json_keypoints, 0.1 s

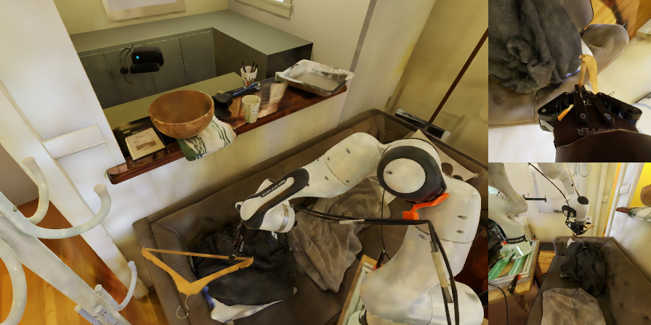R 512 59 132, 18 54 -83, -46 79 41, 10. Camera 222 404 1045, 41 -60 -69, -82 -57 0
{"arm": {"points": [490.6, -5.5, 231.1, 518.6, 46.8, 125.7, 504.9, 70.7, 138.2]}}

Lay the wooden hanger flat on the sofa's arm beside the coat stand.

{"arm": {"points": [484.1, 7.5, 211.6, 509.6, 63.0, 107.8, 500.8, 79.2, 116.3]}}
